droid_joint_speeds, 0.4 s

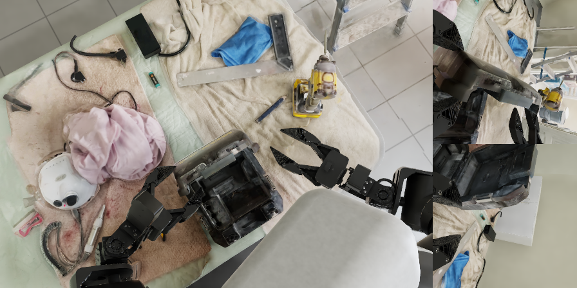R joints 38 -49 27 -103 -11 -35 -18, 279 -189 150, 89 42 -20, 45 -88 13, 43. L joints 19 31 -14 -132 -6 35 -51, 311 42 173, 27 -77 -57, -95 -32 -1, 68. Camera 196 35 1076, 16 -10 -98, -52 -86 0

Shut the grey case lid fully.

[0.13, -0.35, -0.07, -0.25, -0.11, 0.30, 0.08, 0.52, 0.51, -0.12, 0.05, -0.08, -0.15, -0.13, 0.43, 0.10]
